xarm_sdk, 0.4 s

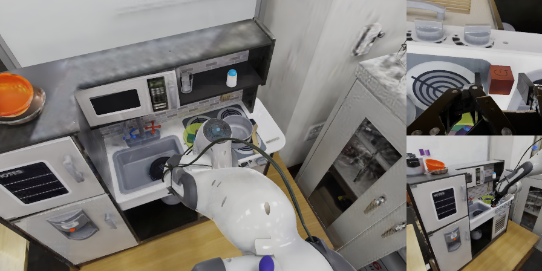R 712 -186 21, 33 2 -94, -6 100 0, 47. Camera 224 -4 867, 57 -23 -79, -38 -92 -1
arm.set_servo_cartesian([711.7, -186.5, 21.2, 180.0, 19.6, -176.4])
arm.set_gripper_position(446)

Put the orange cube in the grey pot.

arm.set_servo_cartesian([709.9, -186.1, 31.7, 180.0, 19.5, -176.4])
arm.set_gripper_position(1)
